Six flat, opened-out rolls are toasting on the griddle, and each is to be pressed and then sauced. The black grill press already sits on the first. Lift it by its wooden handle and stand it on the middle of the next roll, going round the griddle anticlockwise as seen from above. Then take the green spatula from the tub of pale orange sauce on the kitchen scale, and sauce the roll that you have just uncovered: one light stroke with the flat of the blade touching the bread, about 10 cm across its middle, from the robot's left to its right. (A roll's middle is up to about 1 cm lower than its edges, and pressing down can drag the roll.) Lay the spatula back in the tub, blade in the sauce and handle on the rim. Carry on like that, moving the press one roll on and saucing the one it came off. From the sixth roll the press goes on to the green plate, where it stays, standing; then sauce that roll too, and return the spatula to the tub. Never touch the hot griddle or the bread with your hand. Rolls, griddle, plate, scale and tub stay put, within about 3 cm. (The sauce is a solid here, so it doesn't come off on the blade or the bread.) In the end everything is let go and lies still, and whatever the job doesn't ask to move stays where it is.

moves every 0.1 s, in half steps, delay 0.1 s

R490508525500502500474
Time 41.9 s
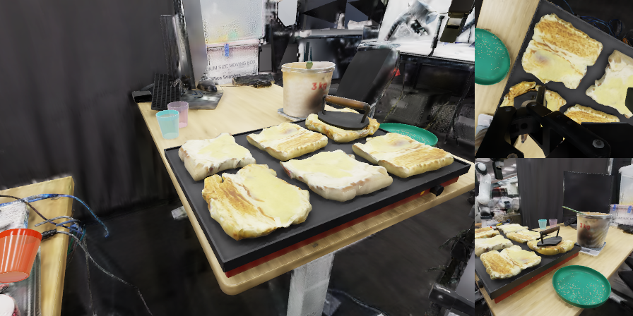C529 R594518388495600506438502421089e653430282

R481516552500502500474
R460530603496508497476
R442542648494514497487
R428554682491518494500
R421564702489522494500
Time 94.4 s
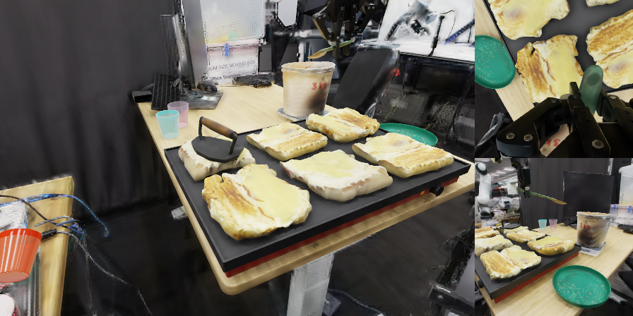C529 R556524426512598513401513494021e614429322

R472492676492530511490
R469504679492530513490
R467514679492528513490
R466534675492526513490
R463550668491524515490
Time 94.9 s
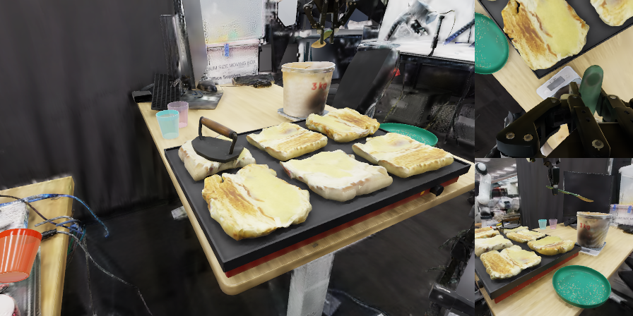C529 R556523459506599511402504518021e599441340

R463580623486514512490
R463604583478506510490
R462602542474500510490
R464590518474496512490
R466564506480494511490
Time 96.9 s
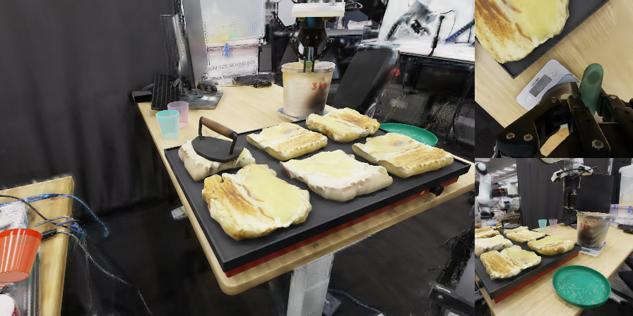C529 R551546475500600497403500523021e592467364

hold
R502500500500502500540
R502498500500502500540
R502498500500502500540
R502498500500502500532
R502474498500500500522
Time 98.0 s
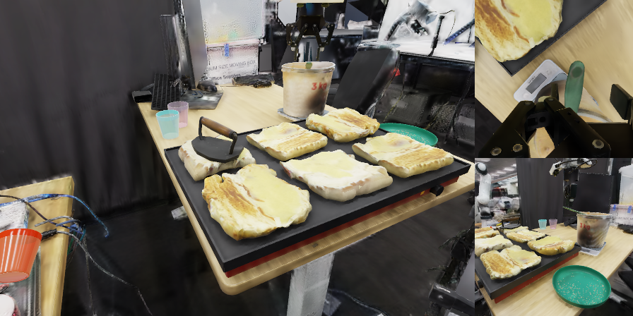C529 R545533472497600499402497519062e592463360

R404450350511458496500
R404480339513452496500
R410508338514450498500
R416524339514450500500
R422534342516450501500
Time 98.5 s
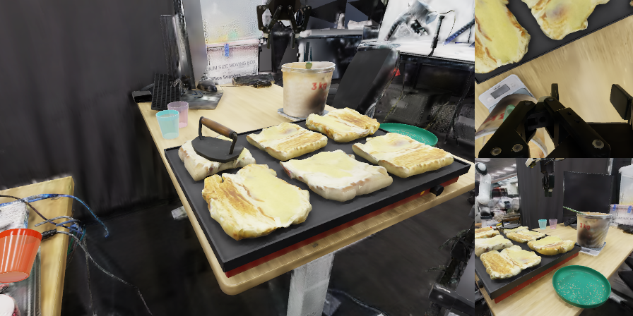C529 R520527447496600504400496491062e588450344

R423540343516450501500
R425546345516448501500
R424550349518448501500
R426554353518448501500
R425558357518448501500
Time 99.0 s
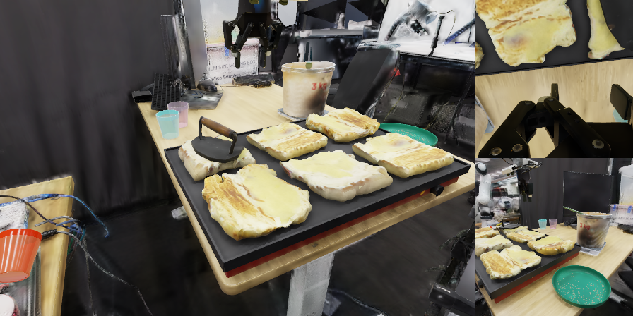C529 R501535423492599509407496464062e588443332

R430558366518452501500
R434556377518454501500
R453544405514468502500
R470534428510480502500
R490520462508488499500
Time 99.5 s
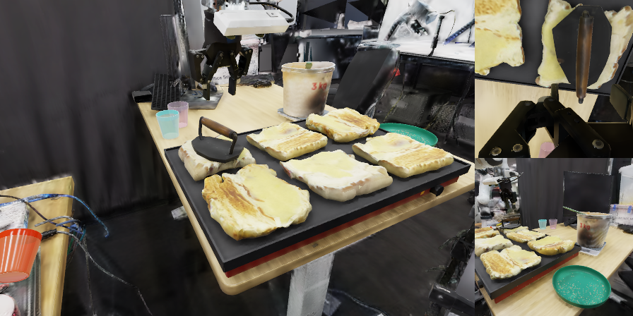C529 R484545399488598513419498441062e585442326

R505512485508492499500
R509508495508496499500
R511506498508496499500
R511506498508496499500
R511508498508496499500
R509506495506498501500
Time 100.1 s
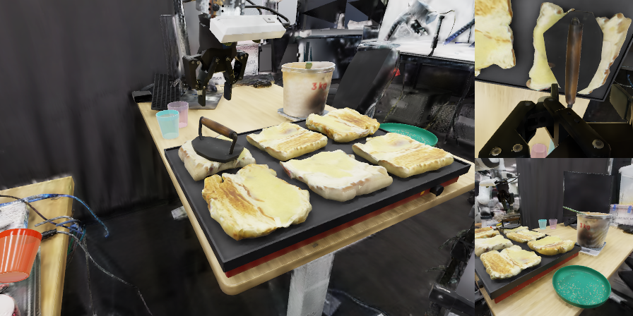C529 R483547398488598515421499439062e584442325

R507502493
R507496493
R507492495
R505490497
R504494499
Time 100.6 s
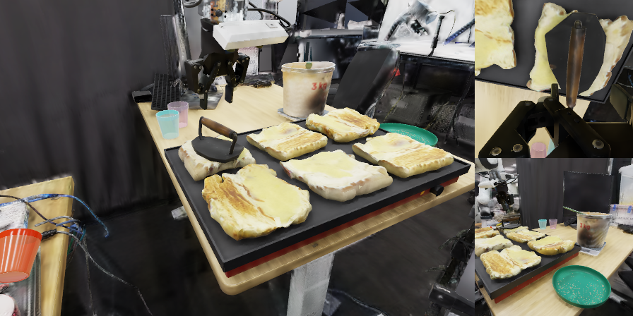C529 R484547397487598516421500438062e585441324

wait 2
R500504502
R497502504
R497502504
R497502504
R496502501
R496502501
R496502501
R498502502
R497502504
R497502504
R497502504
R494520509
R491538515
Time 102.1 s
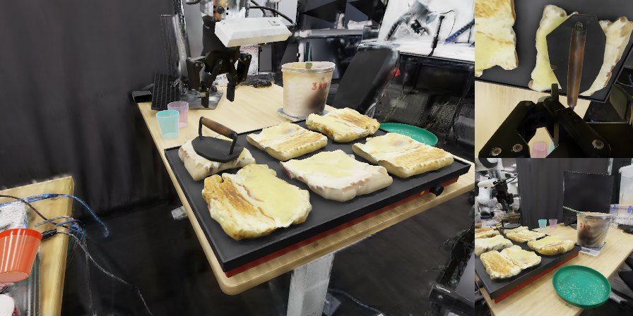C529 R485547397487598516421500439062e585441324

R486566522500502500500
R483586528
R481584527
R479576525
R479560519
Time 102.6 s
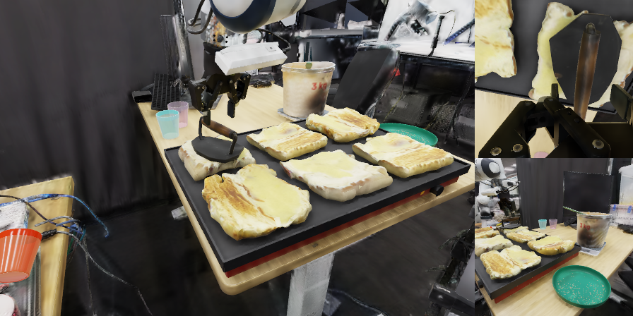C529 R484561400489598518421502439062e580446326

R477548514
R480528509495502505460
R481512505495502505460
R484500501495502505460
R484494499495502505460
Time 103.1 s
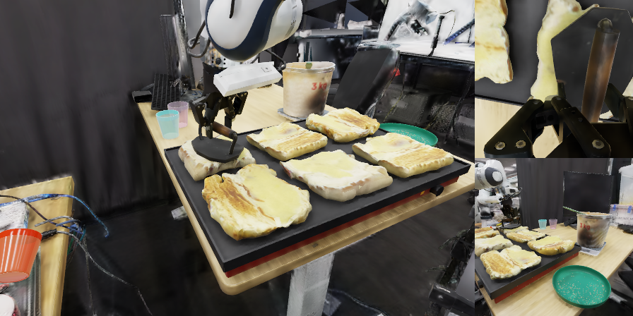C529 R483567402490598519421503439039e577450328

R486494498495502505461
R490496498495502505471
R494496501495502505479
R494494501495502505479
R494472499495502505479
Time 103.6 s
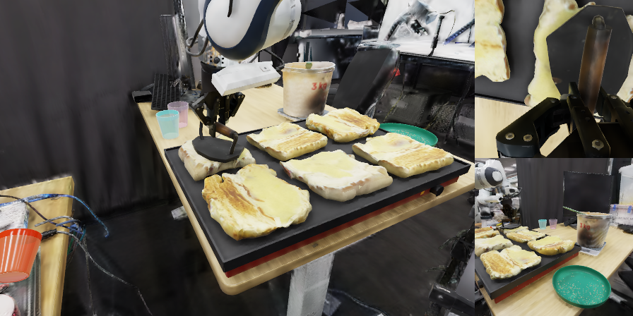C529 R483566401489598518421503439022e577450328

R494450497495502503490
R511430457498498502490
R528410418502494500490
R550402375504492499490
R570400342507490497490
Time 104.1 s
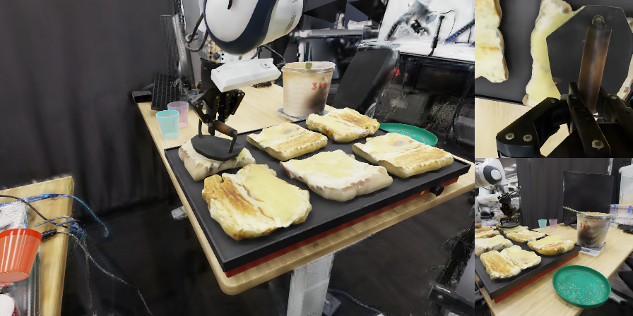C529 R483562396489598518421502439022e580446325

R586412328509488497490
R597424328511488498490
R599446338510488500490
R597464350512488502490
R575486393510490504490
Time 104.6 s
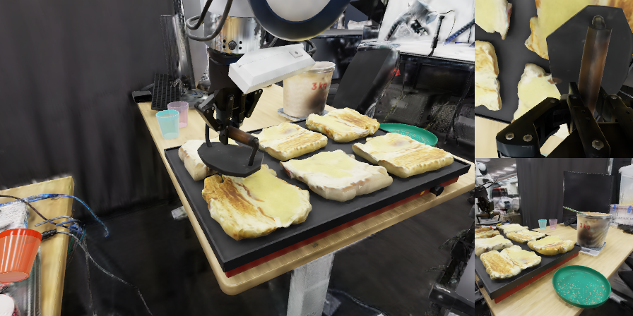C529 R494556365492597522426509434022e593434314

R557502431505492505490
R534510469503496507490
R517512493503498507490
R508512503505498507490
R499514506505498507490
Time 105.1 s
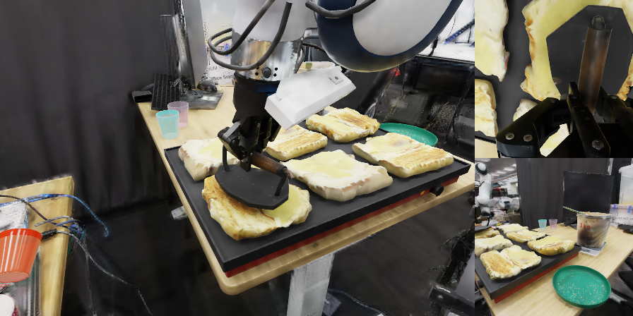C529 R502563355492597522427509432022e598431311

R497516508505498507490
R494518509505498505490
R503508507503498505490
R512508502
R512506502
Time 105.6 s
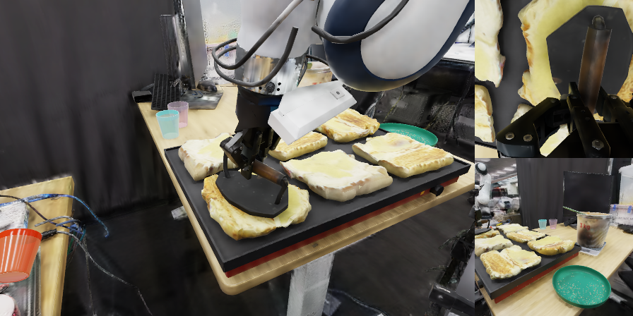C529 R502565355490597523427508432022e596432311

R512506502
R512506502
R512506502
R512506502
R512506502
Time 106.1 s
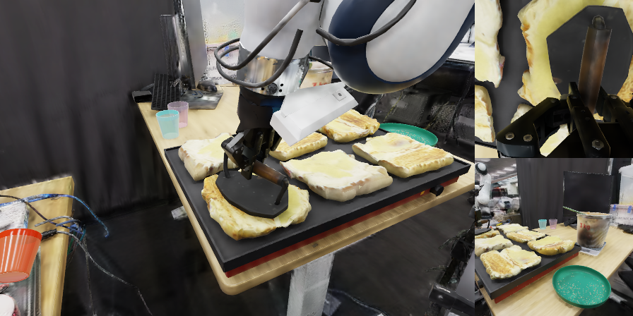C529 R502566356489597523427508432022e597432311

R510506502
R510506502
R510502502502498498540
R510500502502498498540
R510500502502498498540
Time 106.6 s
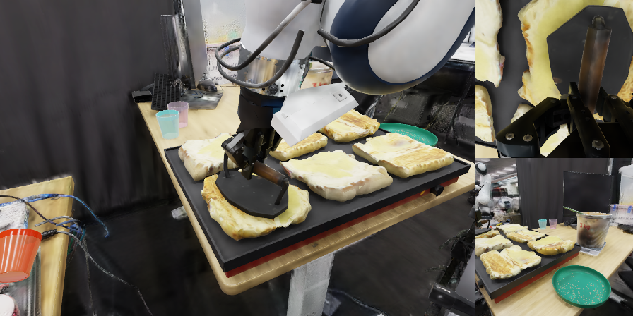C529 R502566356488596524427508432032e597432311

R510500500502498498531
R510476500502498498521
R510450500502500498512
R520418524
R532392548
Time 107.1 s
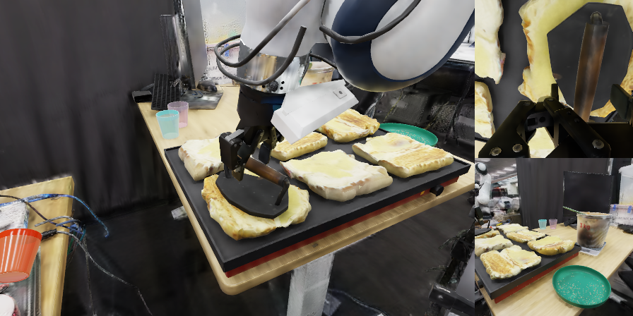C529 R501562356488596524427508432063e600431311

R552388588498512498500
R567392619496522497500
R576410637494532499500
R575424641492536499500
R571438640492538499500
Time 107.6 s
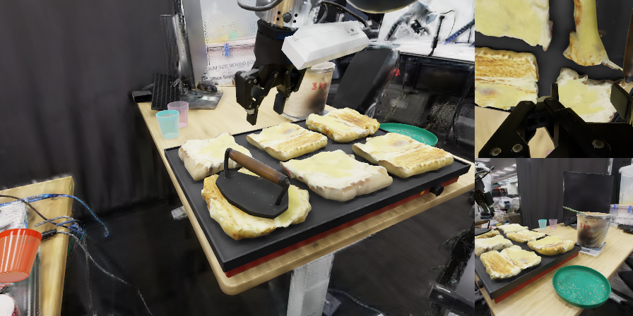C529 R512544380490596527417507445063e610427313

R567446639492538499500
R563452639492538501500
R561456642490538500500
R558462646490540500500
R555468652490540498500
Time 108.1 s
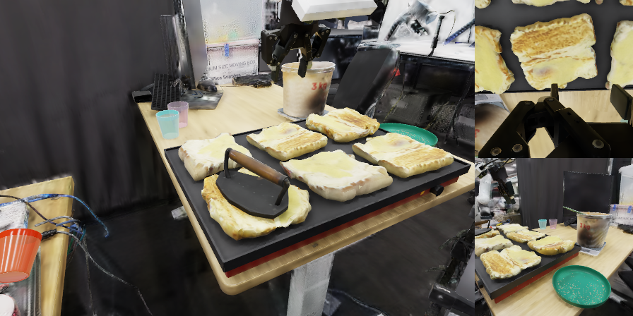C529 R525534406494596528406504467063e612427317

R553474653490540498500
R548478656490538498500
R548484658490538500500
R546486660492538501500
R545492662492538501500
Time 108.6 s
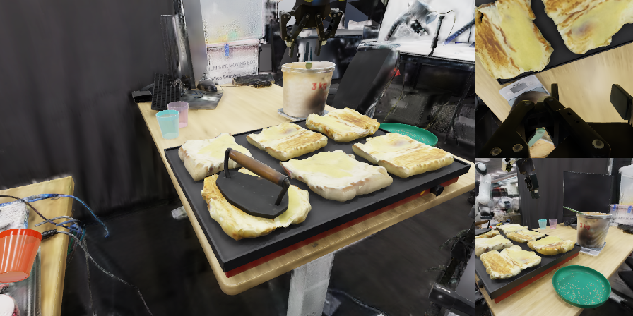C529 R540528439500596527400500498063e605432327

R543496664490538500500
R536508656490534500500
R531518649492530501500
R515532614492518499500
R500542581492506499500
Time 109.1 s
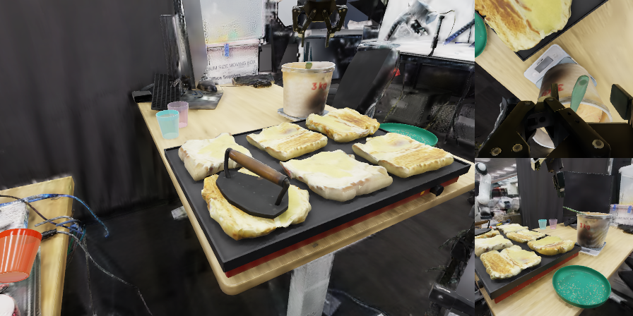C529 R553528467505597525403499522063e596442340

R485532542492500501500
R475518516494496501500
R473504502493494503500
R475496494493494503500
R479496490491494505500
